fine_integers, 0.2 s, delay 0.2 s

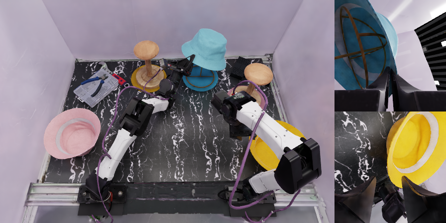R 194 -286 155, 15 -54 -83, -16 -84 51, 45. L 568 -83 215, 75 -40 53, -32 47 82, 1. Camera -156 16 958, 50 2 -86, 0 -100 -2
19417,-28572,15480,25679,-1447,2594,4548,56793,-8267,21497,8166,6473,7372,117

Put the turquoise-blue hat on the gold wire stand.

19411,-28566,15477,25663,-1444,2606,4450,56533,-7697,20753,8113,6439,7286,0
